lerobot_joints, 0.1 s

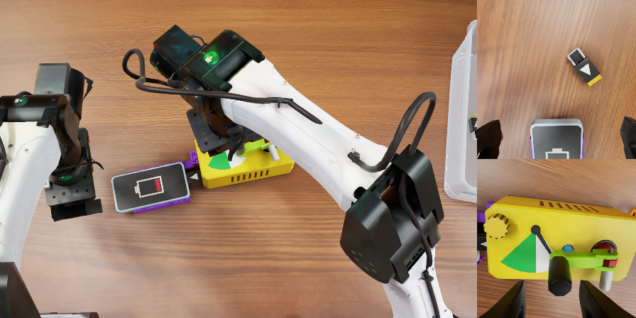R joints 45 124 114 -80 7 25, 308 29 133, 7 -8 -99, 32 -94 10, 36. L joints 0 87 59 -65 -7 -102, 241 270 100, -4 11 -99, 98 22 -2, 80. Camera 19 35 906, 31 -2 -95, -1 -100 1
{"right_j1.pos": 44.9, "right_j2.pos": 123.7, "right_j3.pos": 113.6, "right_j4.pos": -80.3, "right_j5.pos": 7.0, "right_j6.pos": 24.8, "right_grip.pos": 38, "left_j1.pos": -0.4, "left_j2.pos": 86.5, "left_j3.pos": 59.1, "left_j4.pos": -64.5, "left_j5.pos": -7.0, "left_j6.pos": -102.3, "left_grip.pos": 84}

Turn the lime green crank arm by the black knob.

{"right_j1.pos": 44.6, "right_j2.pos": 122.6, "right_j3.pos": 109.5, "right_j4.pos": -78.5, "right_j5.pos": 7.1, "right_j6.pos": 24.0, "right_grip.pos": 38, "left_j1.pos": -0.4, "left_j2.pos": 86.5, "left_j3.pos": 59.1, "left_j4.pos": -64.5, "left_j5.pos": -7.0, "left_j6.pos": -102.3, "left_grip.pos": 85}
